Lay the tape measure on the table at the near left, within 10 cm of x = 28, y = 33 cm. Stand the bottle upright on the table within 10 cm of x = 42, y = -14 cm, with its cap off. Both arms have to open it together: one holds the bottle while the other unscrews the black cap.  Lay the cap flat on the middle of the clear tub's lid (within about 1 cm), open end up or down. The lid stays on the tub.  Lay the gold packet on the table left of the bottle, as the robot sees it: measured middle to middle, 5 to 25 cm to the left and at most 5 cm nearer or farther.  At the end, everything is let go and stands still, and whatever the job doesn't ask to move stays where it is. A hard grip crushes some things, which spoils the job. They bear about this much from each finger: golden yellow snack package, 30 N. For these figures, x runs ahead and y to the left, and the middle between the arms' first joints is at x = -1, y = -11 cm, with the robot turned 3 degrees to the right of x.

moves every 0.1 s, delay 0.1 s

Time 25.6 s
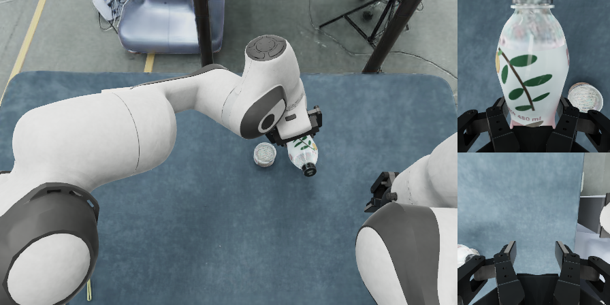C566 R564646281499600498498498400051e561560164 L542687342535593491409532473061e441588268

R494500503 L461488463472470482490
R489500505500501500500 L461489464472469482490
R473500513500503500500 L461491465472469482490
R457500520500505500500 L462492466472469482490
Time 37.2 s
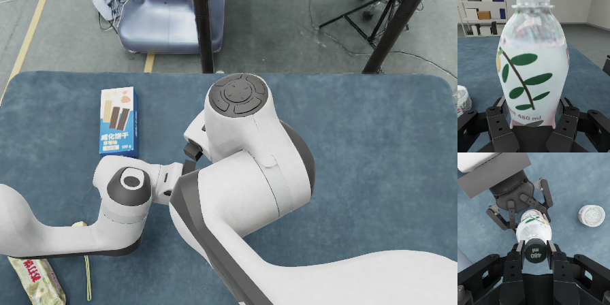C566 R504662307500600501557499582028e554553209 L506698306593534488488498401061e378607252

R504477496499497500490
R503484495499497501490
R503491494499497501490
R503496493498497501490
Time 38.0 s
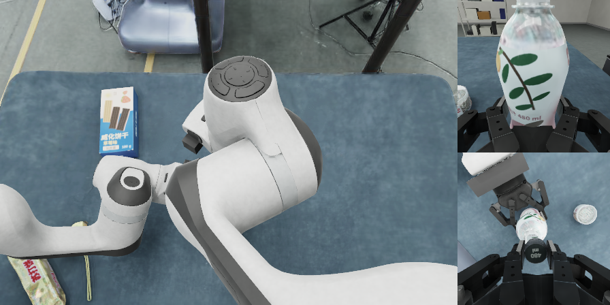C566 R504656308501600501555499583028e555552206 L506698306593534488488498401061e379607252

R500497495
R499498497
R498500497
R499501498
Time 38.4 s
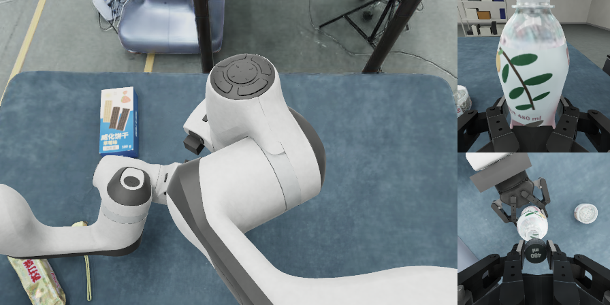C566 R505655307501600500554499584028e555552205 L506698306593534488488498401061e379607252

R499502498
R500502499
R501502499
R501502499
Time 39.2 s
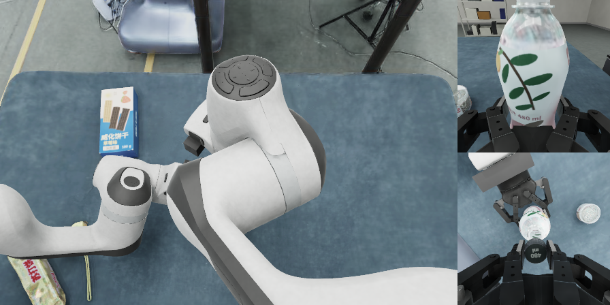C566 R505655306500600499554501584028e555552205 L506698306593534488488498401061e379607252

hold
R503500506 L500500500500500499524
R505500511 L500500500500500499524
R513500525 L500500500500500499524
R519501538 L501500500500500499519
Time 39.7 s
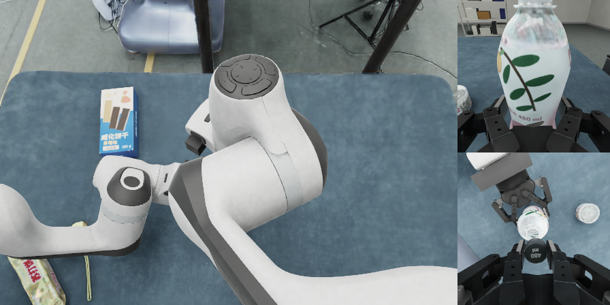C566 R506655307500600499554501584028e555552206 L506698305593534488488498401072e379607252

R527510555 L496496501500500499508
R532521570 L490494503
R532541577 L473488505
R531557579499500497490 L457482507
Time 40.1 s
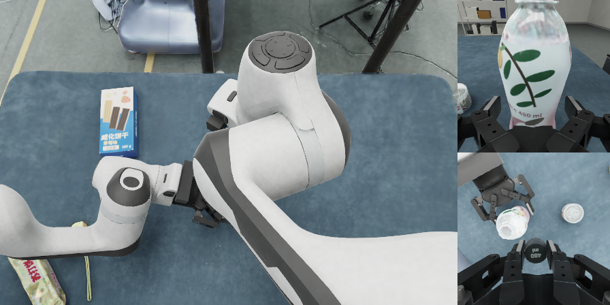C566 R514655318498600501555500584028e556553211 L505698306593534488488498401085e378606251

R526570572498499497490 L435478502502504502500
R522577565498499497490 L419477497505507506500
R515572552498499497490 L410480487507511511500
R511565541499499497490 L408483480509513515500
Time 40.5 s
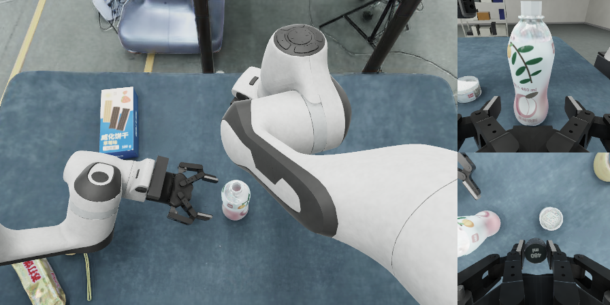C566 R522672335497600500555501583028e554558230 L488694306593535487486500401085e375598241

R506551530500498497490 L409487472509515518500
R503539522500498497490 L412490467510517520500
R501527517500498497490 L413493464510518521500
R501520514500498497490 L413495463510518521500
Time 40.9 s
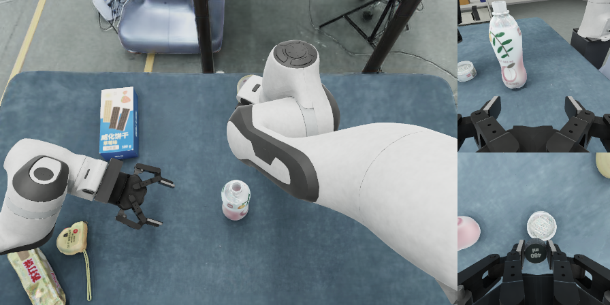C566 R524687340498600499555502583028e553564241 L461689300584550479473507404085e379581226

R501515513500499497490 L412495463510518521500
R501513513500499497490 L412496463510518521500
R501511513 L411496462510518521500
R501511513 L411496462509518521500
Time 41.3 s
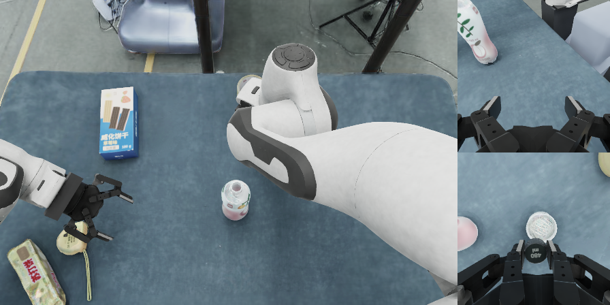C566 R524689340498600499555502583028e552565243 L435688291569567473456511411085e390568215

R501511513 L411497461509518521500
R501511513 L410498461508518522500
R500511511 L411501460508518522500
R499509508 L411503460508517521500
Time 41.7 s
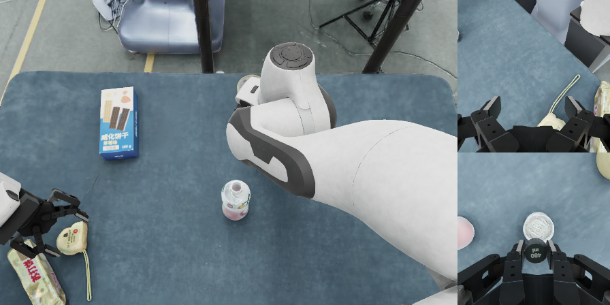C566 R524690342500600500554500584028e552566244 L409687280550582472440510421085e402560207

R499506504 L421507464508515519500
L431510470508514516500
R499497499 L452513478507510511500
R499496498 L468515485506508508500
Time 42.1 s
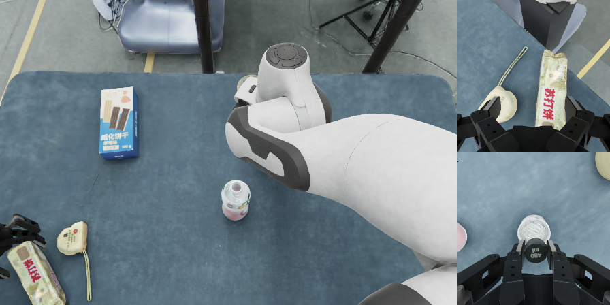C566 R524693344501600499554500584028e552568247 L385689268529591472427502431085e409557202

R499496497 L484514492504505505500
R500497496 L492512496503504504500
R501497496 L494509498502503503500
R502497496 L494506500501502503500
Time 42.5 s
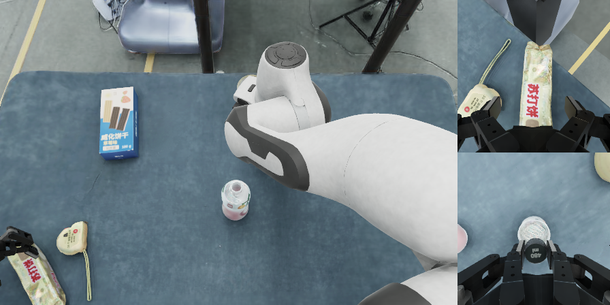C566 R524692345500600500555500584028e552568247 L381693264525593474424502435085e409557200

R502497496 L494503501501502503500
R501497496 L493501502500502503500
R501497496 L492500502500502503500
R501497496 L492500502500502503500
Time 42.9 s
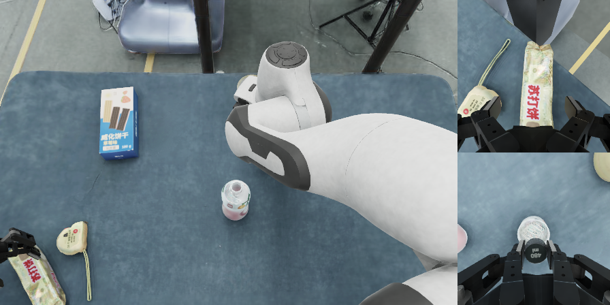C566 R524692345500600500555500584028e552568247 L382694264525593474424502435085e409557200

R501498496 L492500502501501503500
R501500496 L492499502
R501501497 L494499501
R500501498 L496499500
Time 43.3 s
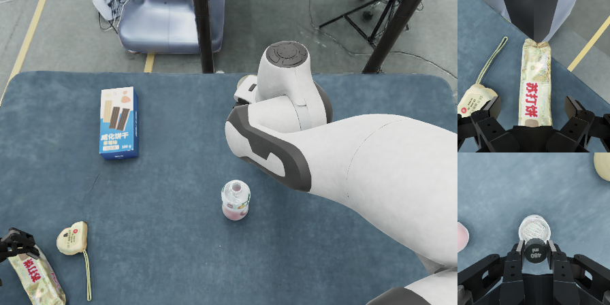C566 R524691344501600499555500584028e552567247 L381694265522594474423501436085e409557201

L498499500
L498499501
L499499501
hold
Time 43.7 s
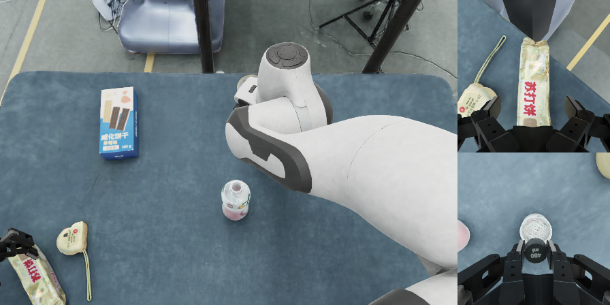C566 R524691343501600499555500584028e552567246 L380694264522594474423500436085e409557201

hold
hold
hold
hold
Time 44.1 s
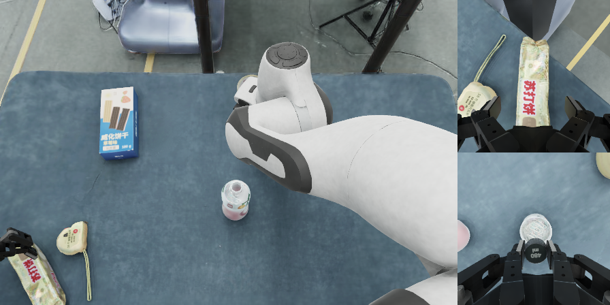C566 R524691343501600499555500584028e552567246 L380694265522594474423500436085e409557201

R499504502 L502503499
R499507502 L503508498500501500500
R498517502 L505520495500502500500
R497526503 L507532492499503500500
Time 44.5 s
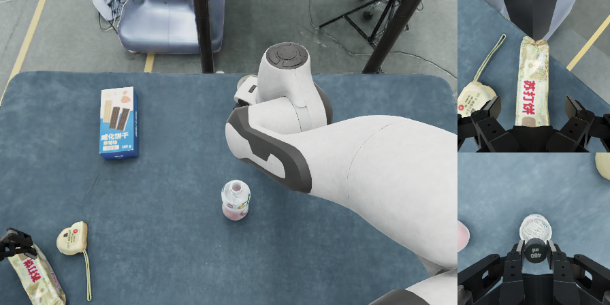C566 R524692343501600499555500584028e552567246 L379695265522594475424500435085e408557201

R497532504 L510539489499504500500
R496535505 L511540488499505500500
R496532507 L511533490499504500500
R496528507 L512527494
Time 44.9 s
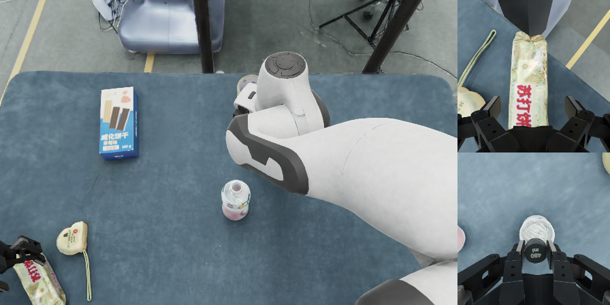C566 R524697343500600500554500584028e552569248 L380705261519594473422498438085e404559205

R496521507 L513521498501501497500
R496516508 L513517501501501496500
R496512508 L512513502501500496500
R496511508 L511511502501500496500
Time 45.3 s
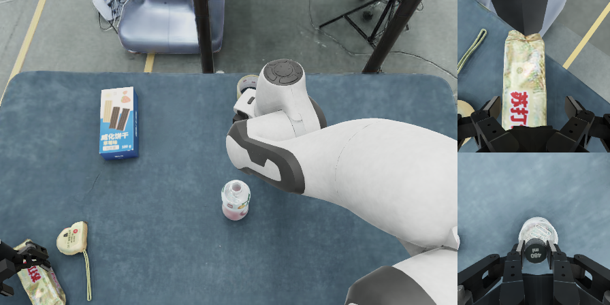C566 R524701343500600499554500584028e551571251 L380709259518594471420497440085e401560207

R497510508 L510508503502500497500
R497510508 L509507504502500497500
R497510508 L509506503
R497510508 L509506502
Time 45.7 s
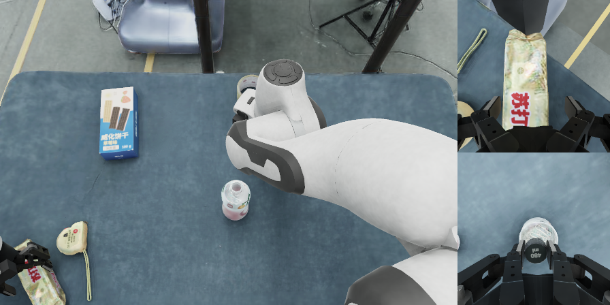C566 R524701343500600500554500584028e551571251 L381710260518594472420497440085e400561206

R497509508 L509506502
R497507507 L507505501
R498504506 L504503501
R499501503
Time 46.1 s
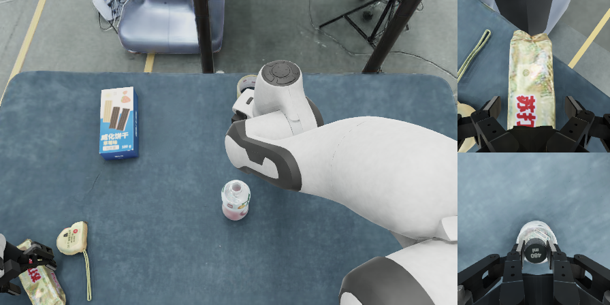C566 R523704344500600499555500584028e551572253 L383712260521594473420500440085e398562206

hold
R501497499 L498499500
R502497498 L498498500
R502498497 L498498500
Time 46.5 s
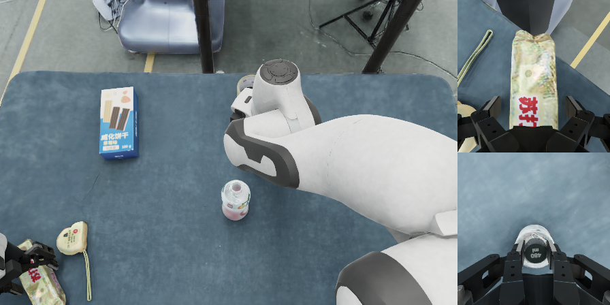C566 R522704345500600500555500584028e551573254 L383712260521594473420501439085e397562206

R502498497 L498498500
R502498497 L498498500
R502498497 L498498500
R502498497 L498498500
R502498497 L498498500
R501498497 L498498500
R501498497 L498498500
R501498497 L498498500
R501498497 L499499499
R501498498
R501498498
R500499498
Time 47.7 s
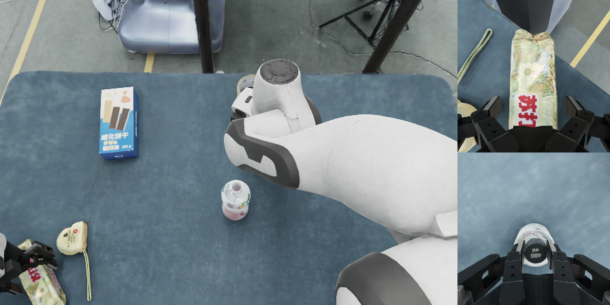C566 R523704345501600499555500584028e551573253 L383712261521594473420501440085e397562206

hold
hold
hold
hold
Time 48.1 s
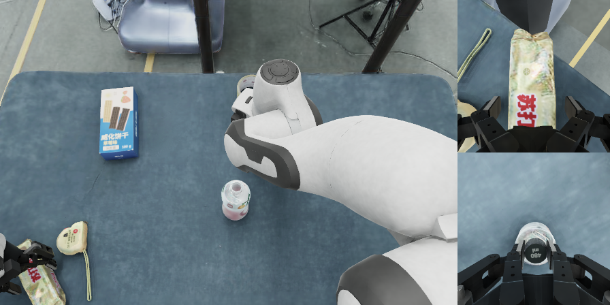C566 R523704344501600499555500584028e551573253 L383712260520594473420500440085e398562206

hold
hold
R500500501501500500528 L502500499499500500469
R500500501501500500528 L501500499499500500469
R500500501501500500528 L501500499499500500470
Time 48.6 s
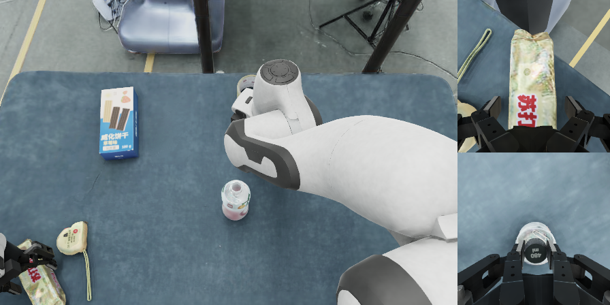C566 R523704344501600499555500584032e551573253 L383712260520594473420500440077e398562206

R500500501501500500519 L500500499500500500484
R500493501501500501507
R500486500
R500466500 L500494499
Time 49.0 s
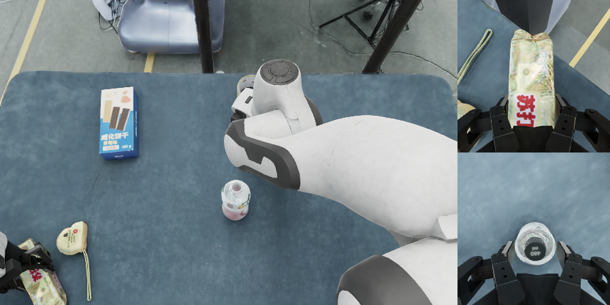C566 R523703345501600500554500584055e551572252 L383711261520594473420500440055e398562206

R500448499 L500489499
R500431497 L503473501
R499420496 L505459502
R497430497 L521455510
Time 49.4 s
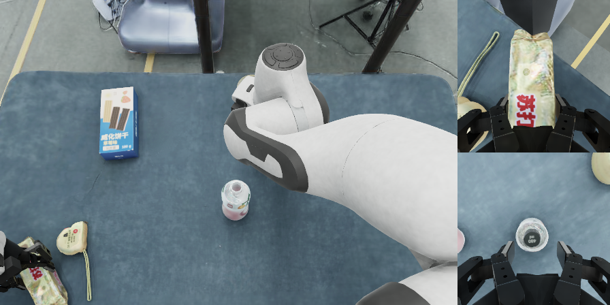C566 R524689345502600501554498584055e552567246 L385708262522594474422501438055e402560206

R496445498498500502500 L536457516498502502500e534487482
R495468499497500503500 L557467527e516494485
R494486501497500503500 L572473540
R494498503497500504500 L578480549503499498500
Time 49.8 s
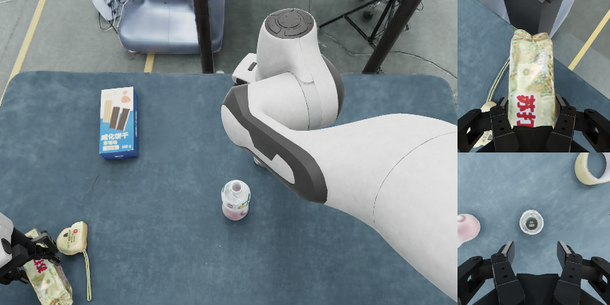C566 R524671344504600503554496584055e553562237 L395698266518594469420496440055e414555206

R493502503497500504500 L579484550504499496500
R493502503497500504500 L577488550504499496500
R493502503497500504500 L572491552504499497500
R493502503497500504500 L566495554504499499500e553499539
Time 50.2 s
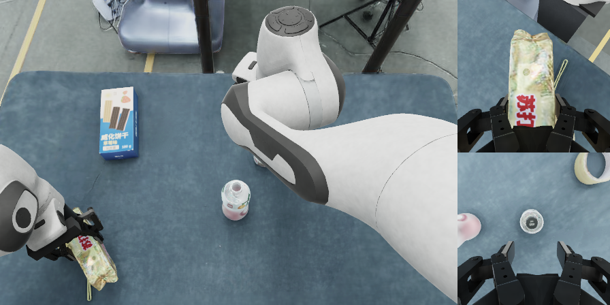C566 R525671344504600502554496584055e553561237 L420695278521593470420498440055e419555211

R493502503497500504500 L561498554503500502500e589502544
R494502505498499504500 L556502554503501503500
R496502506498499503500 L551504554504503505500
R497503506 L539508547503504506500
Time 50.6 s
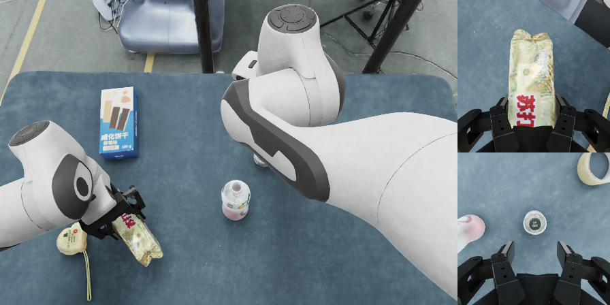C566 R523670344501600501555499583055e554561237 L443695290525592472423502436055e436555222

R498504504 L533510540502504504500
R498503503 L522510532502504501500
R499502501 L514508526502503498500
L507503521502502496500
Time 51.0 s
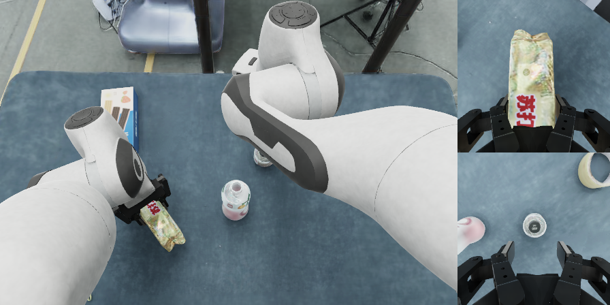C566 R523672345500600499555501584055e554563239 L453701298517594471422495438055e460561230

R501498499 L505499518502502494500
R501498498 L505495517502502494500
R501498498 L506493516503502494500
R501498498 L507491516503502494500
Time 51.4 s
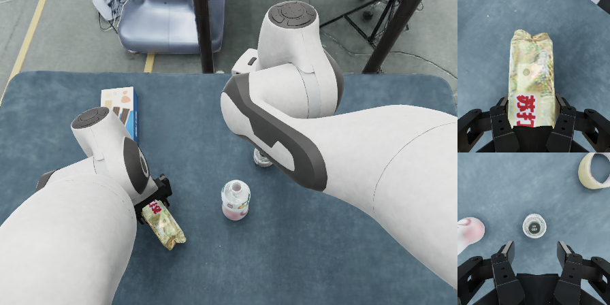C566 R523672345500600499554501584055e553563239 L452704299516594470421494438055e464564233

R501498498 L508491516503502494500
R501498498 L508491516503502494500
R501498498 L508491516503502495500
R501498498 L506492514503501496500
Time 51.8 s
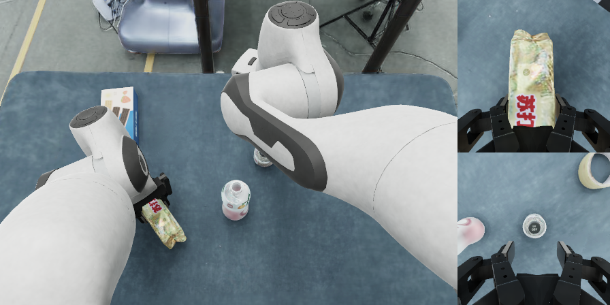C566 R523672345500600499554501584055e553563239 L453703300518594471421496439055e464564233

R501498498 L504494509502501497500
R501498498 L503497503
R501498498 L502499500
R501499498 L501500498
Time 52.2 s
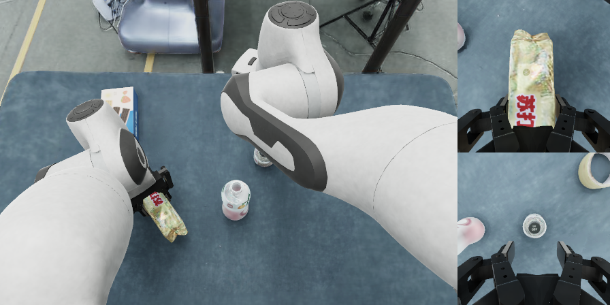C566 R523672345500600499554501584055e553563239 L454702304520594473420500440055e464564234

R501499498 L501500498
R501500498
R501501498
R501501498
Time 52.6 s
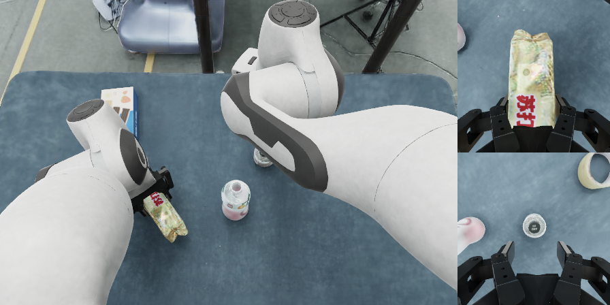C566 R523671345500600499554501584055e554563239 L454702304520594473420500440055e463564234

R500501498
hold
hold
hold
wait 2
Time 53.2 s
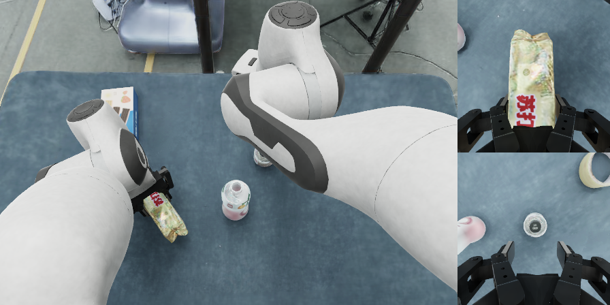C566 R523671345500600499554501584055e554562239 L454702304520594473420500440055e463564234

hold
hold
hold
hold
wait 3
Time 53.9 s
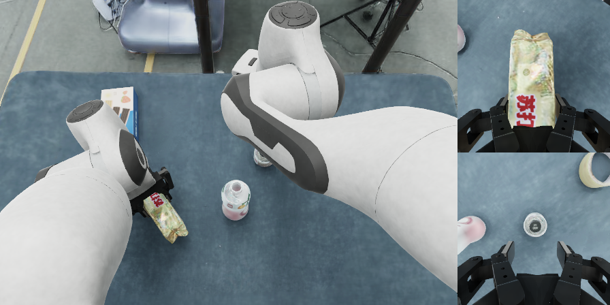C566 R523671344500600499554501584055e554562239 L454702303521594473420500440055e463563234

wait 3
L499503501
L499505501
L499512501
L499518501
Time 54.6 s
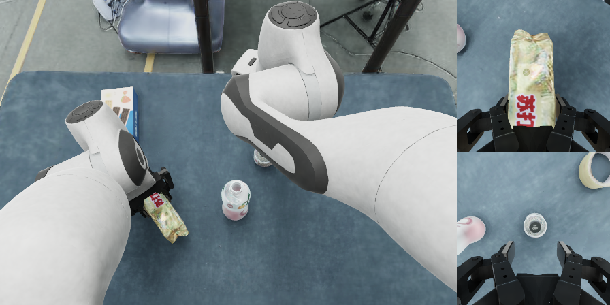C566 R523671345500600499554501584055e554562239 L454702303521594473421500439055e463563234

L498523501
L495526501
L493525502499501503500
L493523502499502504500
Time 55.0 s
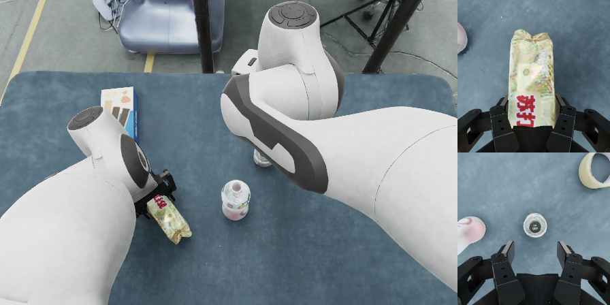C566 R523671345500600499554501584055e554562239 L456705303524594474421503438055e464564235

L493519503499502504500
L494515504499502503500
L495512505499502502500
L495510506
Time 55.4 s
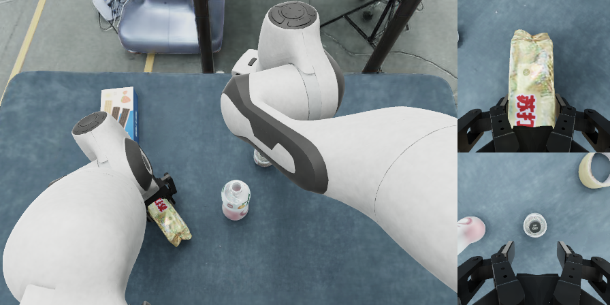C566 R523671345500600499554501584055e554562239 L455708302523594473421501438055e466566237

L495509506
L495508506
L496508506
L496508506
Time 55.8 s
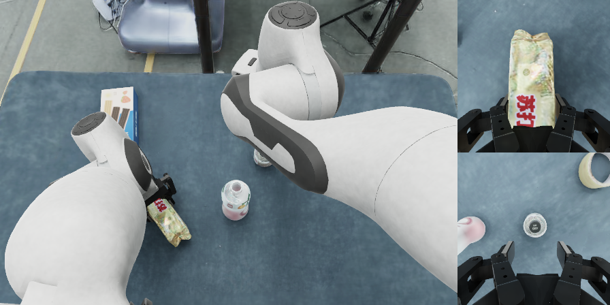C566 R523671345500600499554501584055e554562239 L455709302523594473421502439055e466567238

L497507504
L498504502
hold
hold
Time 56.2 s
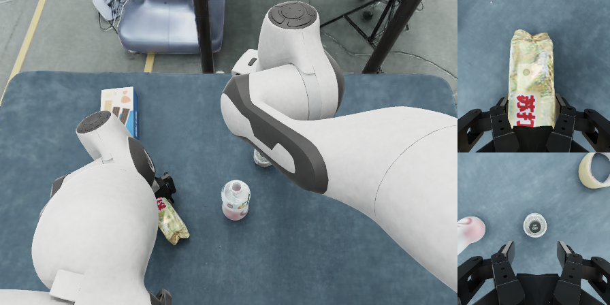C566 R523671345500600499554501584055e554562239 L454711303520594473420499440055e469569239

L501497499
L501497499
L501498499
L501498499
L501498499
L501498499
L501498499
L501498499
L501498499
L501498499
L501498499
L501498499
L501498499
L501498499
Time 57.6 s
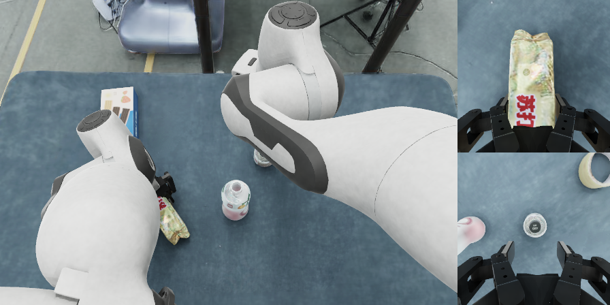C566 R523671345500600499554501584055e554562239 L454711304520594472420499440055e469569240

L500499498
L500500498
L499501498
L499501498
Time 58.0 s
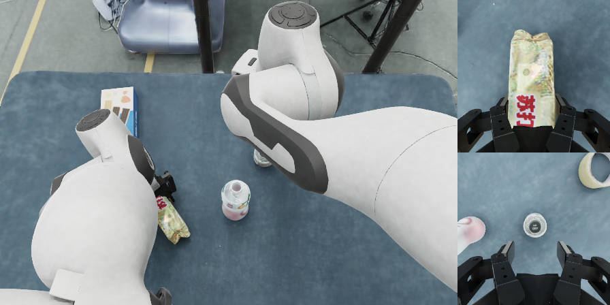C566 R523671345500600499555501584055e554562239 L454711304521594472420500440055e469569240

L499501498
hold
hold
hold
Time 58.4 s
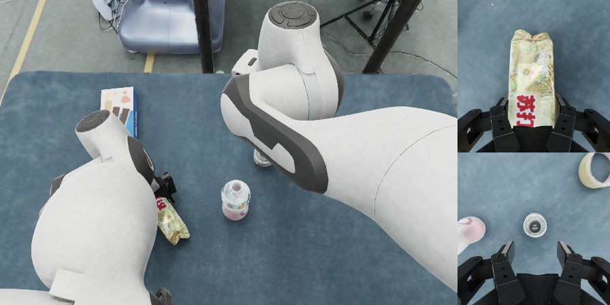C566 R523671345500600499555501584055e554562239 L454711303521594472420500439055e469569240

L500500500501500501531
L500499500501500501531
L500499500501500501530
L499500500501500501519
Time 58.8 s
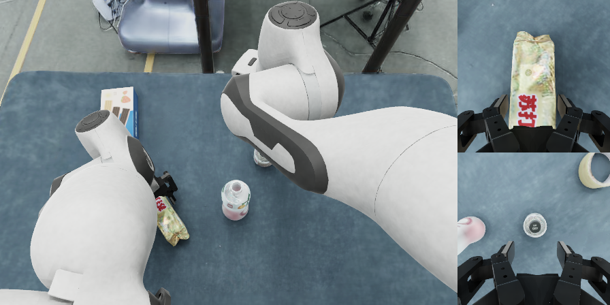C566 R523671345500600499555501584055e554562239 L454711303521594472420500439072e468569239

L499495500500500501507
L499491500
L499475500
L499460499
